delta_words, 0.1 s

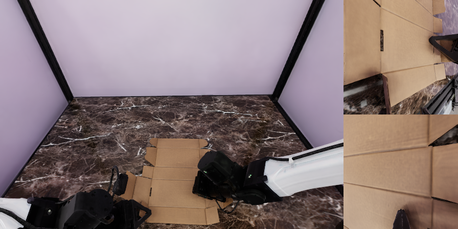R 74 565 293, -44 80 41, 86 51 -6, 0. L -88 534 194, 69 63 35, 69 -73 -4, 34. Camera 580, -1 65 76, 100 1 0

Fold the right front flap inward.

R right 6 down 5 near 3 tipnear 1 tipright 1 L right 4 up 4 away 4 tipaway 1 ccw 1 open 1
